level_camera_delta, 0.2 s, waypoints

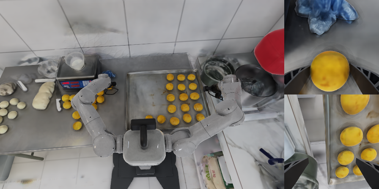R 521 1066 629, -15 93 33, -99 -15 -4, 89. L -333 1182 754, -6 91 40, 99 0 14, 82. Camera 1200, -2 87 49, 100 2 0

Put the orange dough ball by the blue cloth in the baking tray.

R500500500500500500501 L500500500500500500484
